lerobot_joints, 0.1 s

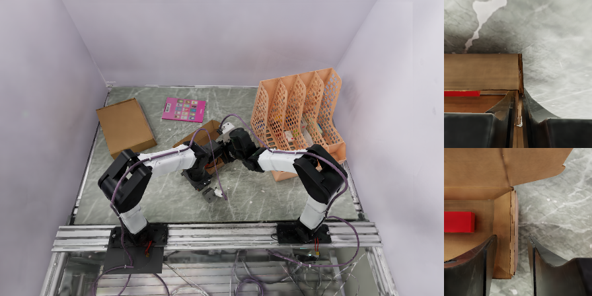R joints 42 102 51 14 1 1, 338 -9 48, 61 51 -60, 64 -76 0, 38. L joints -47 97 61 -54 -2 93, 223 122 39, 1 2 -100, -64 77 1, 7. Camera -183 45 949, 51 -5 -86, -2 -100 4
{"right_j1.pos": 41.7, "right_j2.pos": 102.5, "right_j3.pos": 51.2, "right_j4.pos": 14.0, "right_j5.pos": 1.0, "right_j6.pos": 1.1, "right_grip.pos": 42, "left_j1.pos": -46.7, "left_j2.pos": 97.5, "left_j3.pos": 60.9, "left_j4.pos": -54.2, "left_j5.pos": -1.9, "left_j6.pos": 93.4, "left_grip.pos": 8}

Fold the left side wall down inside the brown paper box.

{"right_j1.pos": 41.7, "right_j2.pos": 102.5, "right_j3.pos": 51.2, "right_j4.pos": 14.0, "right_j5.pos": 1.0, "right_j6.pos": 1.1, "right_grip.pos": 18, "left_j1.pos": -47.0, "left_j2.pos": 98.2, "left_j3.pos": 61.1, "left_j4.pos": -54.2, "left_j5.pos": -1.1, "left_j6.pos": 92.1, "left_grip.pos": 0}
